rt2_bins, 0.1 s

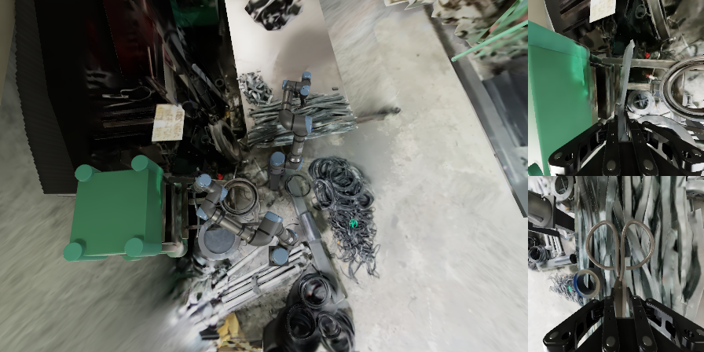R -237 -906 185, -1 27 -96, 17 -95 -27, 27. L 586 -42 505, 42 0 -91, -91 -8 -42, 15. Camera 119 366 2182, 0 -29 -96, -100 1 0

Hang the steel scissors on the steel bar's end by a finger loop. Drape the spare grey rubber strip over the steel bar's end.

0 121 149 134 132 128 128 254 104 137 127 129 134 125 254
